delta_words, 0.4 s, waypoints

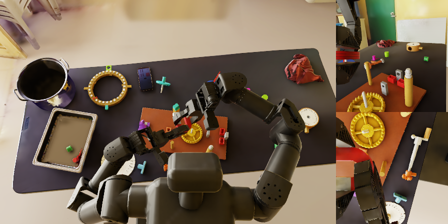R 49 1121 417, -38 92 -11, -90 -39 -20, 78. L 58 1119 382, 80 39 45, -37 92 -13, 25. Camera 1351, -2 92 39, 100 2 0

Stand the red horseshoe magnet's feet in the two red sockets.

R right 0 tipaway 0 close 41 L right 0 close 25
